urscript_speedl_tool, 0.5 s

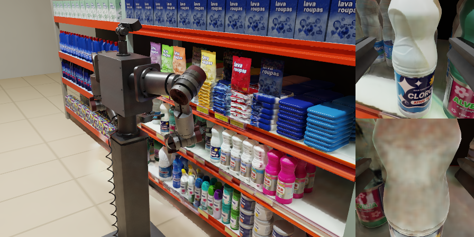R 215 722 1846, 74 9 66, 66 1 -75, 82. L -131 721 2076, 59 8 81, 81 0 -59, 72. Camera 892, 0 34 94, 100 0 0

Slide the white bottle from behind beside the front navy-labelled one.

speedl(in_tool([0.001, 0.001, 0.010, 0.00, 0.00, 0.00]), a=5) # right
rq_move(0) # right
speedl(in_tool([0.000, 0.000, 0.000, 0.00, 0.00, 0.00]), a=5) # left
rq_move(29) # left
